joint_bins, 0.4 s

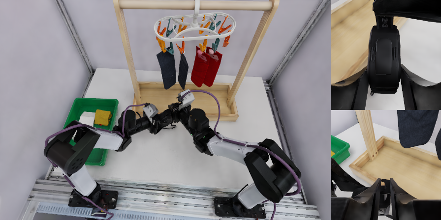R joints 40 93 44 44 5 3, 376 -8 206, 82 57 -7, 56 -82 -4, 14. L joints -29 100 34 55 27 4, 348 32 124, 55 -82 -16, -83 -56 2, 44. Camera -107 -13 889, 56 4 -83, 6 -100 -1

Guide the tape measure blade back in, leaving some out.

128 128 129 127 128 128 0 128 128 128 128 128 128 0
